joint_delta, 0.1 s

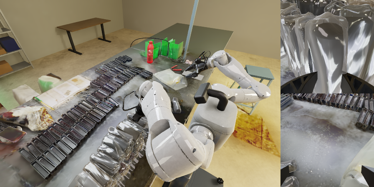R joints 6 50 21 -124 67 49 55, 254 -422 231, 76 28 -59, 36 -93 1, 89. L joints 100 49 -127 -128 -18 -27 -59, 339 151 185, 33 0 -94, -2 100 -1, 37. Camera 30 562 819, 44 -62 -65, -82 -57 0

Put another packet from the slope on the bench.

L489504494514487488488463
